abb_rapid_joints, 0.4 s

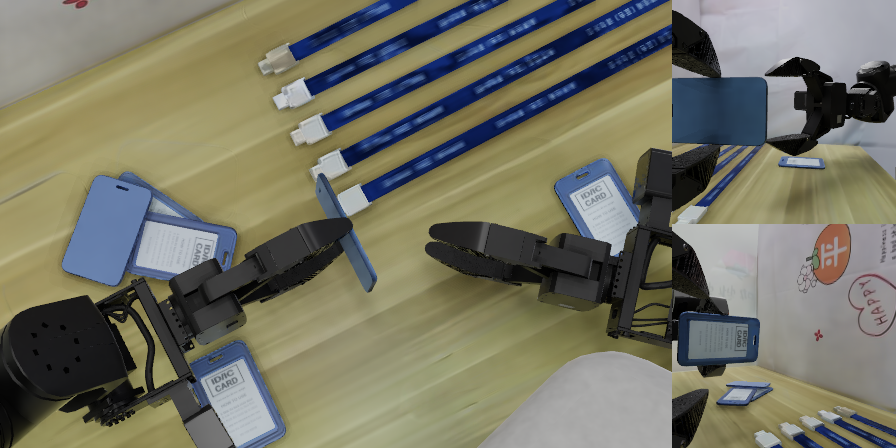R joints 31 -19 -9 -108 -88 48 27, 310 -107 144, 65 76 -4, 0 -6 -100, 87. L joints -71 38 -123 -83 -40 -19 47, 345 -44 145, 3 -100 -7, -2 7 -100, 68. Camera 192 41 1020, 18 -9 -98, -44 -90 0
T_ROB_R: MoveAbsJ [31.4,-18.6,-9.2,-107.8,-88.5,48.1,26.7], vmax, fine, tool0;
T_ROB_R: g_MoveTo 87.1;
T_ROB_L: MoveAbsJ [-70.6,38.0,-123.3,-82.9,-40.1,-18.7,46.7], vmax, fine, tool0;
T_ROB_L: g_MoveTo 68.2;

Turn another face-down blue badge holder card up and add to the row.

T_ROB_R: MoveAbsJ [29.9,-17.4,-6.5,-106.3,-88.2,47.7,27.5], vmax, fine, tool0;
T_ROB_R: g_MoveTo 88.4;
T_ROB_L: MoveAbsJ [-68.4,34.5,-122.5,-79.9,-40.7,-18.0,49.7], vmax, fine, tool0;
T_ROB_L: g_MoveTo 56.0;
